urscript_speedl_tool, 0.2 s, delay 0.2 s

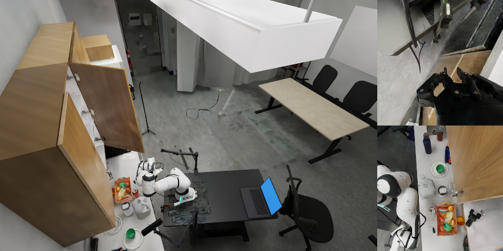R -422 2039 1242, 4 93 -37, -57 -28 -77, 37. Camera 2001, 0 67 74, 100 0 0

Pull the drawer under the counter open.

speedl(in_tool([-0.137, -0.048, 0.016, -0.68, -0.11, 0.08]), a=5)
rq_move(145)
